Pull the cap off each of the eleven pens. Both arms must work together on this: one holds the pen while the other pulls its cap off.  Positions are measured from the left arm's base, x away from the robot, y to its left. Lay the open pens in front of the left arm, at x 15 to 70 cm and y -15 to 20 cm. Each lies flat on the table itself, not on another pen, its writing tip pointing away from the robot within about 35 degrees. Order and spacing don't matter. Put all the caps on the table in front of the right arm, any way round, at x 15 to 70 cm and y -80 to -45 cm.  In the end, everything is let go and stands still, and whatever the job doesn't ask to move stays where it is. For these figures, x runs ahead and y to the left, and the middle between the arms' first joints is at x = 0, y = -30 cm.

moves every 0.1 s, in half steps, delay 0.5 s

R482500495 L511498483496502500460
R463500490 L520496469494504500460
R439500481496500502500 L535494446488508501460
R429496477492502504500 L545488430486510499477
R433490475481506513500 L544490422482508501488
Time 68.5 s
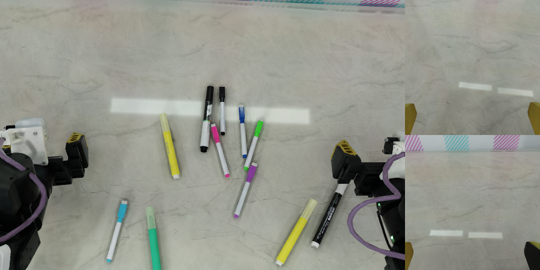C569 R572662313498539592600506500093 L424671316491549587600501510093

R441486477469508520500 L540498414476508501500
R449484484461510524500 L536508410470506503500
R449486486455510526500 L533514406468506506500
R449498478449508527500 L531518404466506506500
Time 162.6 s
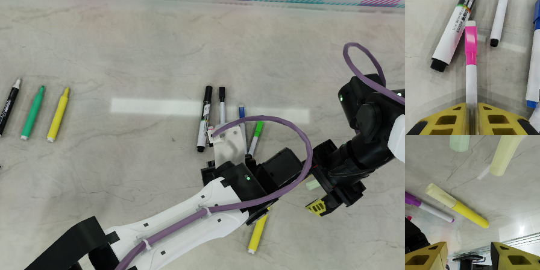C569 R540670289456586475554503416036 L505681307484580558597503523008

R408468507506462540500 L464436452516546533493
R410470498504464540500 L468436454517546529493
R412470492504464538500 L472438453517546527493
R413470484504466538500 L472440451517544525493
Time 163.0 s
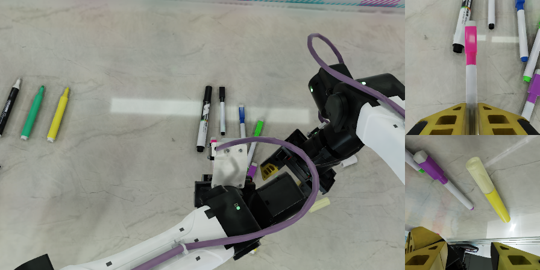C569 R528670294449581472566516427036 L502672296487579560599515502008

R417470480502470536500 L476440457517540521493
R437472481501478530500 L485444473517530515493
R447474479499482526500 L491450486514522509493
R455474478499486522500 L494454494514516505493
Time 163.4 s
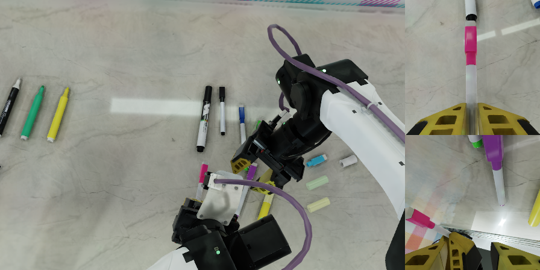C569 R514670296443574464575529441036 L494669284486577563592534479008

R455476478501488520500 L492458494512512503493
R461476482499490518500 L496456498512510499493
R465478484499494516500 L500456504512506497493
R471482487499496514500 L502458510512504495493
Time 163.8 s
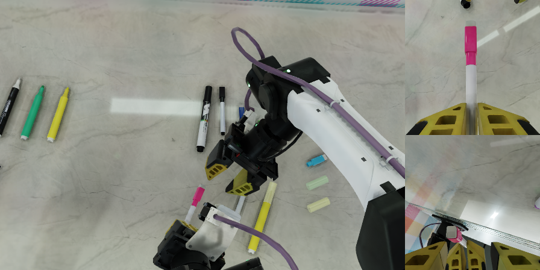C569 R503669294441568457579539453036 L490667276490574566581545462008

R473484485501498512500 L502460510512502495493
R473486483501498512500 L502460510512502495493
R475484485501500512500 L502460510512502495493
R476476491501502512500 L502464510510500496493
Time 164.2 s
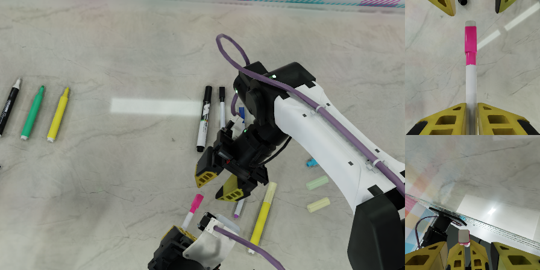C569 R499669291440566454580543458036 L489666273491573567577548458008

R476470493503502512500 L502476506506500498493
R480468493502502510500 L500486506
R482468493502502510500 L502490506
R484464495502502510500 L502490506
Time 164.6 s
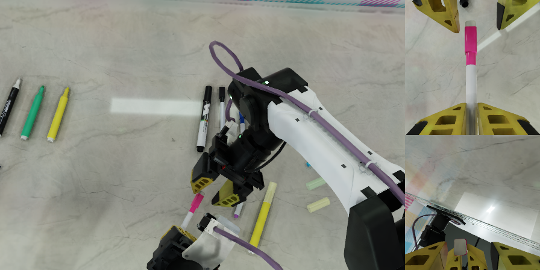C569 R497671288441565452581543459036 L489665273492572569577549458008

R486462497502502510500 L502490504
R488462497502502508500 L504490504
R488462497502502508500 L504492504
R490464496502500508500 L504494504
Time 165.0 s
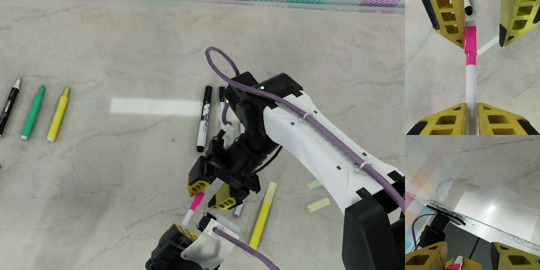C569 R496672287440564452580544459036 L489662274493571570577549458008

R490468496502500508500
R494478498 L500504498
R498488500 L500506496
R500496500 L500506496
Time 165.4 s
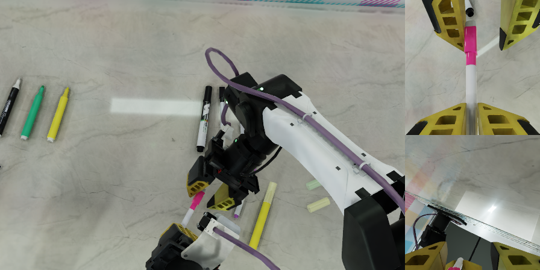C569 R495672287440563452579544459036 L489661274493570571577549459008

L500506496
L500506496
L500506496
L500506496
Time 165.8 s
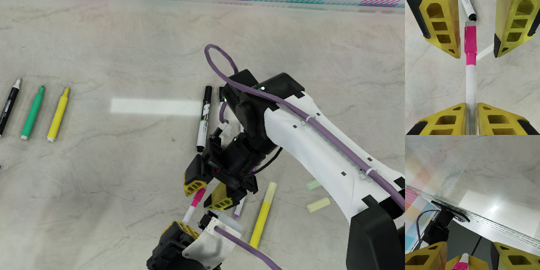C569 R494668287438562453578548459036 L490660275493569572577550460008

L500506496
L500506498
L500504498
hold
hold
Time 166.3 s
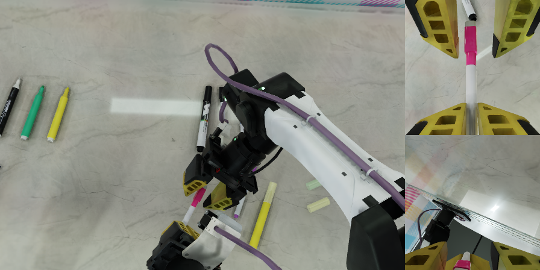C569 R493667287437562453578548459036 L490660275493569572577549460008

hold
R500500502500500500464
R500502502500500500464
R500500502502500500486
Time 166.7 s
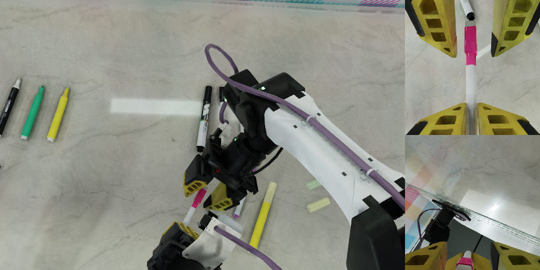C569 R494667287437562452578547459036 L490660274494570571578548460008

R500502502502500498491
R500502502502500498491
R502502502502500498491
R509502512504502500491 L490500496500500506493
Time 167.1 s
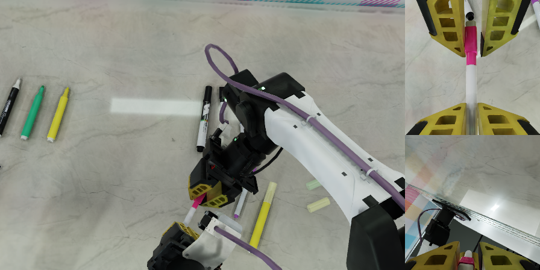C569 R494667286437561452578548459013 L490661274494570571578548459008

R515502521 L485502489498500508493
R522500531510504500491 L477504481495502514493
R528500541514506499491 L471504471491502520493
R535502552520508499491 L464510460485504527493
R541502564528508499491 L458514452480506533493
R548502548524510495491 L439518473483502521493
R547498522520510493491 L430516495486498507493
R552496499511514489491 L414514508490494494493
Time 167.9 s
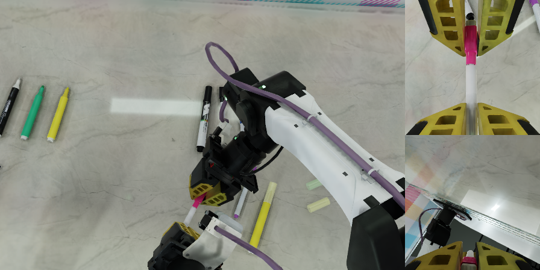C569 R494666287437561452577548459010 L490660274494570571578548459008

R558502489505518484491 L411512518493492486493
R562510491501522480491 L423512524495494480493
R566516493499526478491 L433514525497496478493
R566518491497528478491 L439516527497498476493
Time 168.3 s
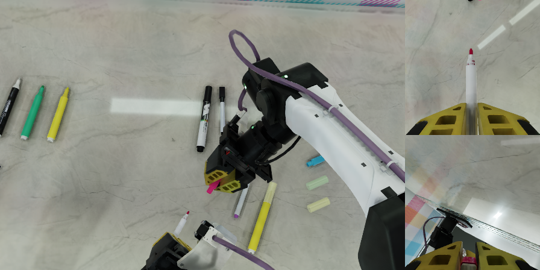C569 R501667294436565460576548456010 L485661270487573567571554455008

R566518491497528476491 L441516527497498476493
R564516493497528476491 L443516527499498474493
R564516491497528476491 L445514527499500474493
R566516489495530474491 L445514529499502474493
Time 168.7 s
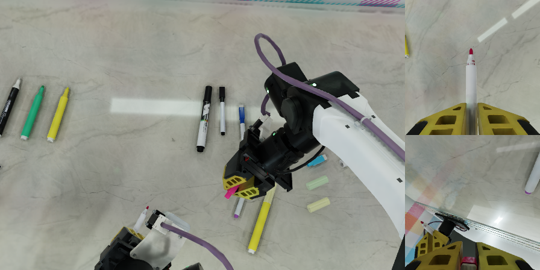C569 R509665291437570465575543450010 L468661272485576563576550459008

R567518487495530472491 L447512531501502472493
R568518489495530472491 L451514530501504472493
R569520487495530472491 L454512532501506472493
R569522487493532472491 L456510534503508472493
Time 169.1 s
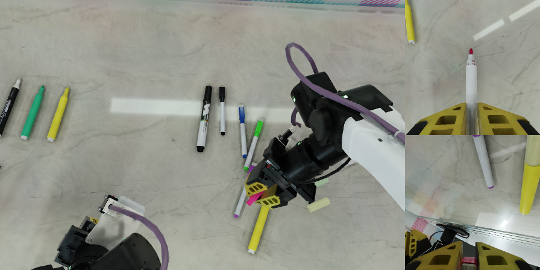C569 R520666288440575471572533438010 L453662276487578561584541465008

R571524484493530472491 L458508536505508472493
R569526485493530472491 L460508536507510472493
R569530483493528472491 L460506540509512472493
R567536483493528474491 L460506542511512471493
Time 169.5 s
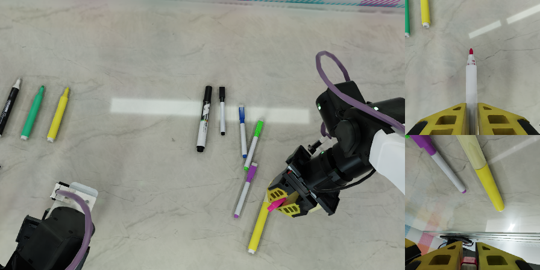C569 R530667285445580476565522427010 L439664280490580559591531472008

R567542483495528474491 L460506544511514471493
R563550485495526474491 L462516546511514473493
R557554487495524474491 L460518548513514475493
R546560494497518480491 L463522554517514477493
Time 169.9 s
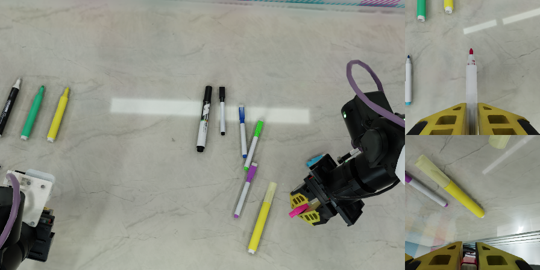C569 R540668282451585479555512418010 L425666283494583555596521480008

R538560496499514484491 L467522556521514479493
R528550501501508488491 L483510553523516485493
R520546501502506490491 L492508550526516491493
R514546501502504492491 L498510546526516495493
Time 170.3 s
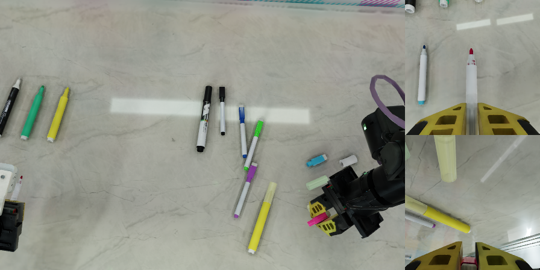C569 R549673279457588481545502411010 L413670285500585552599509486008

R514548497500504492491 L498518540522512495493
R514544495498502492491 L499518530518510497493
R514542495496502492491 L505518522516510497493
R512542495496502494491 L507518518516510497493
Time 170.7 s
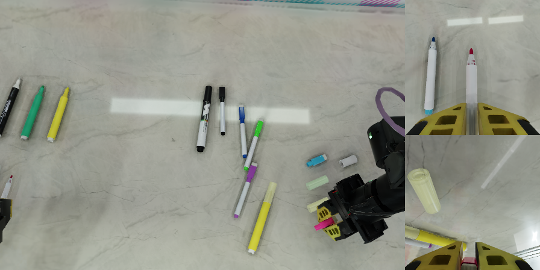C569 R554678278461590483539500408010 L405676288507586551599499488008

R512544491494502494491 L509520516516510497493
R511544489494502494491 L509520514514510497493
R511542489494502494491 L509514516514510497493
R511540489494502494491 L509512516514508497493
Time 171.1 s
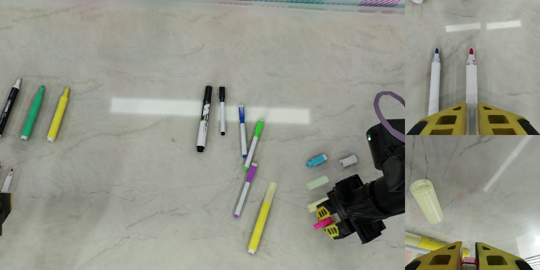C569 R554680279461591485539502408010 L404679291509584554599498486008

R511542489494502494491 L509514514514508497493
R511540489492502494491 L511512511512508497493
R511536487492502494491 L510508509512508495493
R511534487492502494491 L509502512512508497493
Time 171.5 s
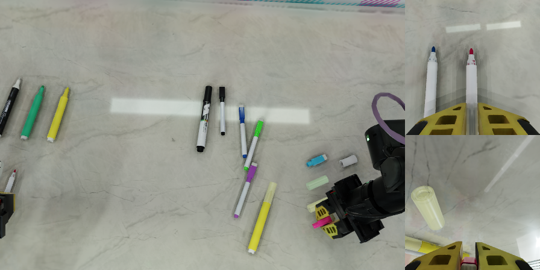C569 R554682279461591486539502408010 L404682291509584554599498486008

R511530489494502494491 L510502509512508495493
R511530489494502494491 L510502509512508495493
R511530489494502494491 L510504509512508495493
R509526490494502494491 L508502510510508498493
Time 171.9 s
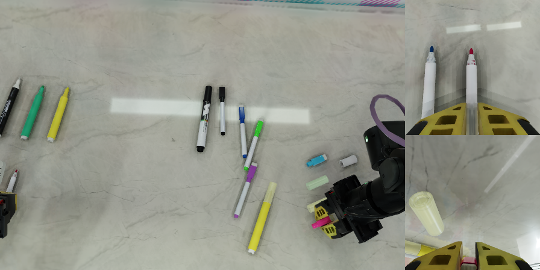C569 R554683279461591486539502408010 L404684292509583555599499486008

R508518494 L504496510510506500493
R504508500 L502496508506504500493
L500496506
L498498504
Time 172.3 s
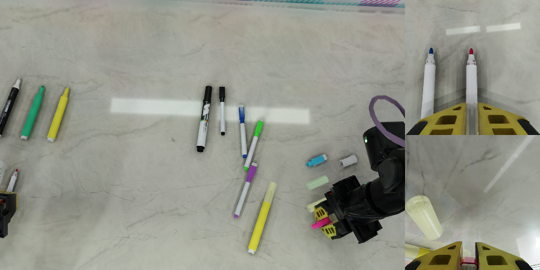C569 R554684279462591485539501408010 L404684292510583556599498485008

hold
hold
hold
R500500498500500500514 L498498500500498500514
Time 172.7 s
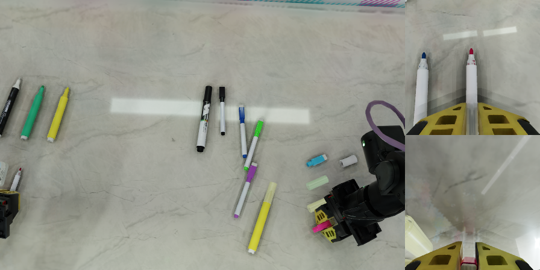C569 R555687278464592483538498408010 L405685293513580558598497482008

R500498498500500500512 L498498500500498500510
R500498498500500500510 L498498500500500502507
hold
hold
hold
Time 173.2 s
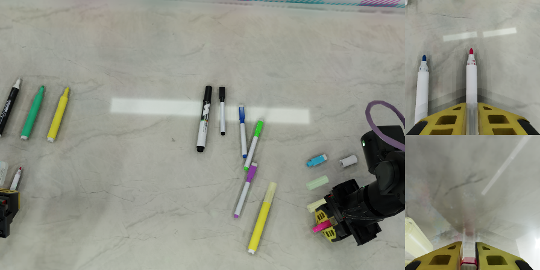C569 R556687278464592483538498408011 L405684293513580559598498482009

R500484498 L498484500
R500468500 L498470500
R492440502 L504444502
R486412507 L506418506
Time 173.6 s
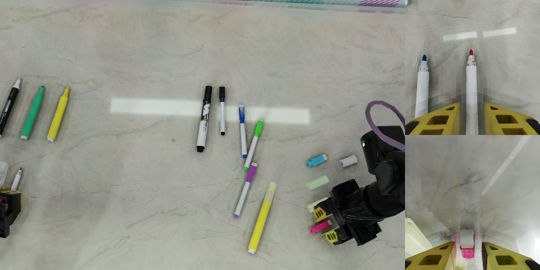C569 R556687278464592483538498408021 L405684293513580559598498482018

R467396522502500506500 L523412511
R451396526502500510500 L540422508494498498500
R429414522497498514500 L564448505488496497500
R415430518493500518500 L570462505488492497500
R407446521489500519500 L571474511490490498519
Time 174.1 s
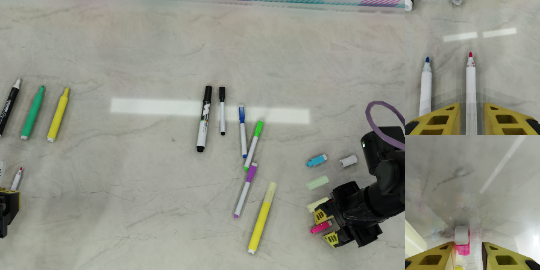C569 R556685277464591481537496407021 L405680294513579560598498482018

R403462525487502521500 L567476517492486498519
R405474525487502519500 L565480525496484500510
R409478525489504519500 L565484529496484500500
R425476522491504516500 L564494531496484502500
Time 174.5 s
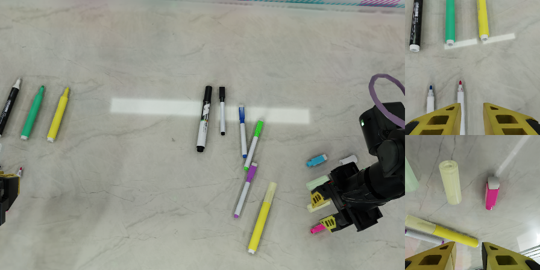C569 R550673283462591484538499407021 L412668298514578561598500478018

R441478519493504514500 L564494535498484502500
R461480512495502512500 L564490541500484502500
R472482505496500510500 L566484545504484502500
R478482503498500508500 L568482549506484502500
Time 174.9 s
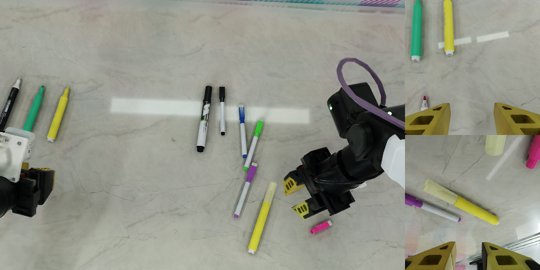C569 R537670287457588480539499408021 L426665300516579559597497476036

R480484501498498508500 L570482549508484502500
R480484501498498506500 L571482551508484502500
R480484501498498506500 L573482550508484502500
R482486501498498506500 L573482550508486502500
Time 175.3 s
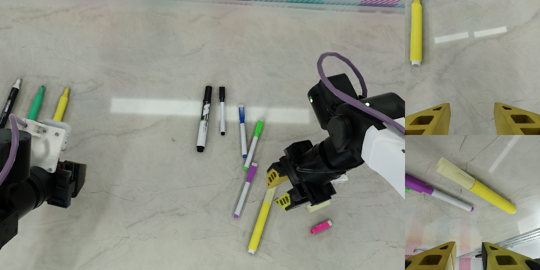C569 R530669289453586479537498407021 L438667303516582555597497477036

R490492498 L574484546508486502500
R496498498 L572488543506486502500
L572490539506486504500
L572494537504488504500
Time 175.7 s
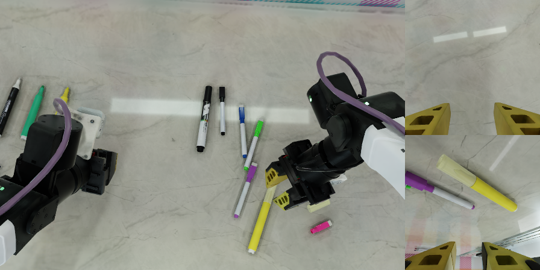C569 R529669290452585479537498407021 L451667309514582555598497479036

L572496533502488506500
L570502531500488506500
L567506527498488506500
L567512525498488508500
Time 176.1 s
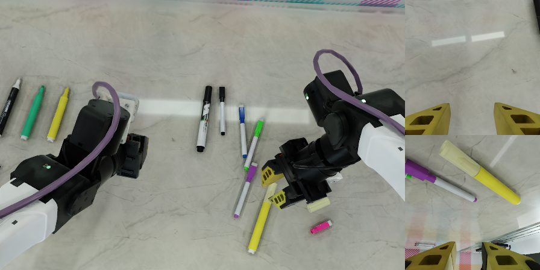C569 R528668290450584478538498407021 L464666315515581557598496480036

L565516523498490508500
L561526521498490508500
L549532516496490508500
L537532510496490510500
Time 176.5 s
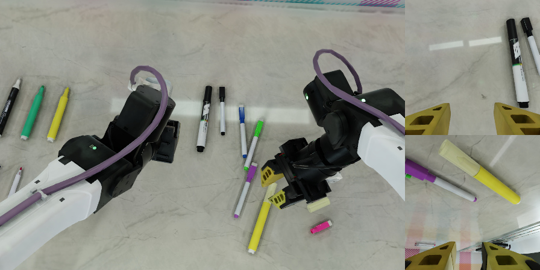C569 R528667290450584478538498407021 L478665322515579559598496481036

L524532505498490510500
L516530501500492510500
L510528500500492508500
L508524504500492508500
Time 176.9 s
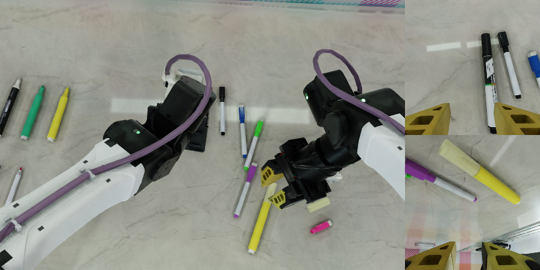C569 R528667290450584478538498407021 L491668327515580559598495482036

L510518506502494506500
L512512505504494506500
L510512504504494504500
L512514505504494504500
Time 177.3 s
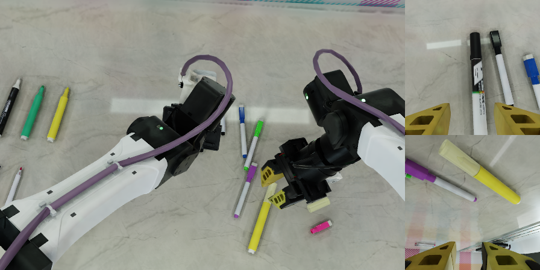C569 R528667290450584478538498407021 L495673328513581557599496483036

L512514507506494504500
L512510507506494504500
L512504507508496504500
L512498507508496502500
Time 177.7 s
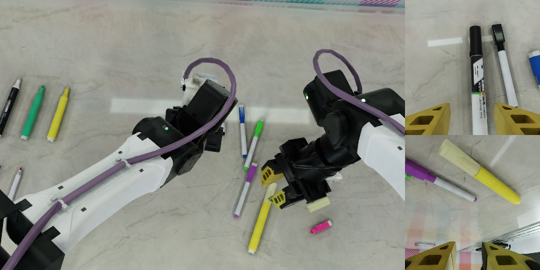C569 R528667290450584478538498407021 L495676328511582556599497484036

L510496509508496502500
L510498507508496502500
L508498506506496504500
L508498506506496502500
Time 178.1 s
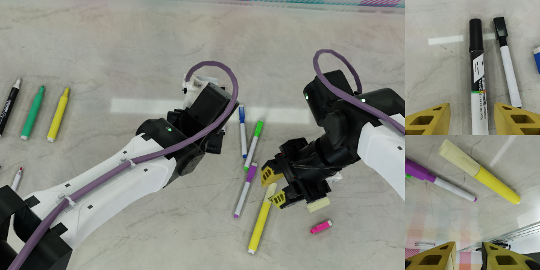C569 R528667290450584478538498407021 L495678328511583555599498484036

L506498506
L500498504
L498498504
hold
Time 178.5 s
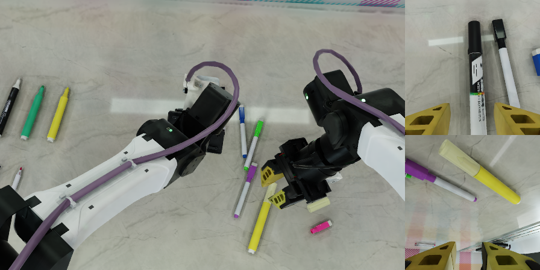C569 R528667290450584478538498407021 L496678328510582557599498485036

hold
hold
hold
L500512500
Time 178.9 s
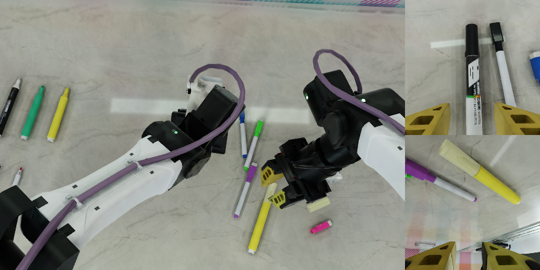C569 R528667290450584478538498407021 L497678328509581558599499486036

L502522500
L500524500
L498530498
L498528496
L496530494
L494532492
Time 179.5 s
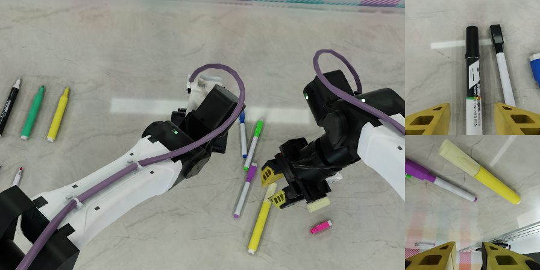C569 R528667290450584478538498407021 L497678329509580559599499486036

L492530490
L491532488494500504500
L489536487494500504500
L489534487494500504500
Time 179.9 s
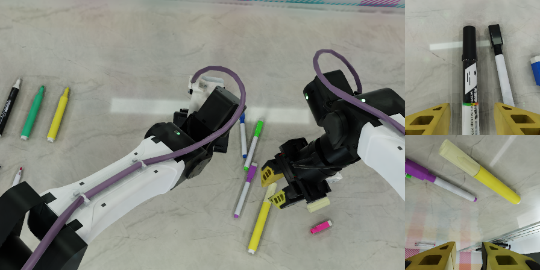C569 R528667290450584478538498407021 L498680330510580560599498486036

L489526487496500504500
L489522487496500504500
L487522487494500504500
L487522485494500504500
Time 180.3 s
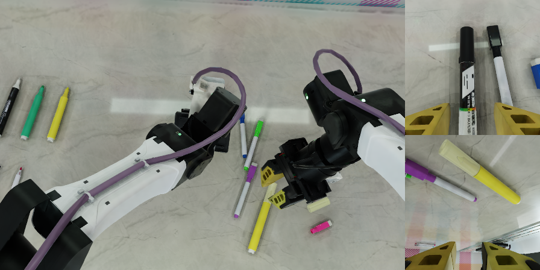C569 R528667290450584478538498407021 L499682330510579560599498486036

L487522485494500504500
L487522485494500504500
L492516490
L496506496
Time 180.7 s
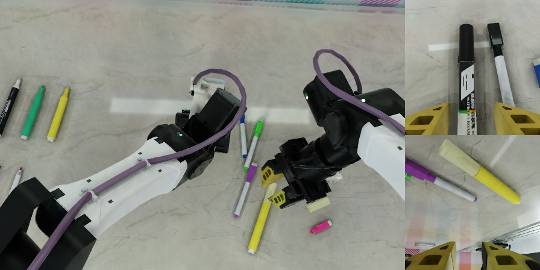C569 R528667290450584478538498407021 L499683331510579560599498486036

L498504498
hold
hold
hold
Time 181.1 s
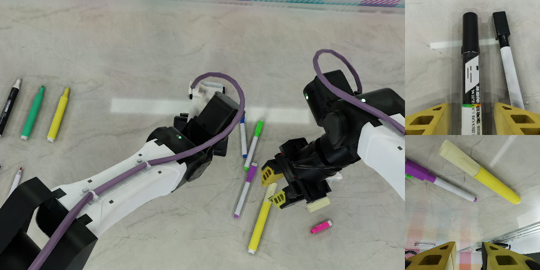C569 R528668290450584478538498407021 L498685329509580559599499487036

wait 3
L500502498500500500464
L498502498500500500464
L500502498498500500486
L498502498498500500486
L498502498498500500486
L500488498
